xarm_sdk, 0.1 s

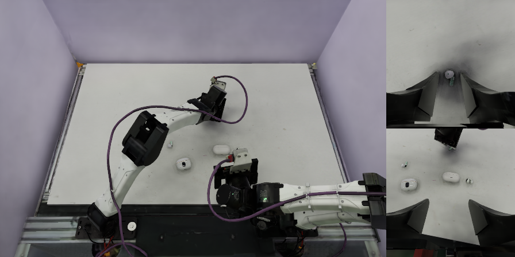R 168 -115 129, 92 15 -36, 17 -99 2, 80. L 466 -72 19, 66 -21 -72, -31 -95 0, 44. Camera -169 6 949, 52 0 -86, -1 -100 -1
right.set_servo_cartesian([168.2, -114.7, 128.6, 176.1, -68.8, 13.2])
right.set_gripper_position(787)
left.set_servo_cartesian([465.9, -72.4, 18.6, -179.8, -44.2, -18.1])
left.set_gripper_position(432)

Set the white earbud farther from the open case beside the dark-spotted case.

right.set_servo_cartesian([168.2, -114.5, 128.8, 176.2, -68.9, 13.1])
right.set_gripper_position(789)
left.set_servo_cartesian([465.6, -72.1, 18.6, -179.8, -44.2, -18.3])
left.set_gripper_position(290)
